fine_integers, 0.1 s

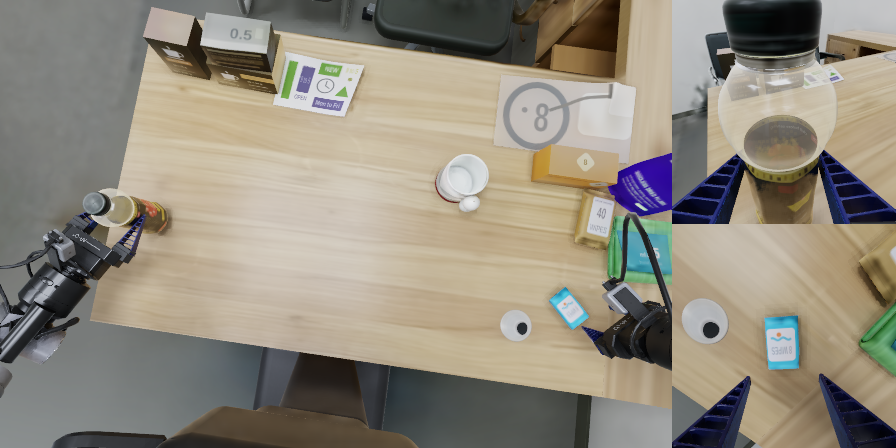R 253 -554 98, 13 13 -98, 70 -72 0, 71. L 331 430 137, 90 -39 -21, -40 -91 -2, 67. Camera 282 1 908, 10 1 -99, 15 -99 0
25316,-55429,9759,-28381,-11556,-2631,7105,33051,42987,13714,22113,-4824,18025,6668

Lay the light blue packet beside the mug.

25603,-54996,7416,-28322,-11663,-2630,7230,33072,42989,13268,22102,-4819,18033,2654
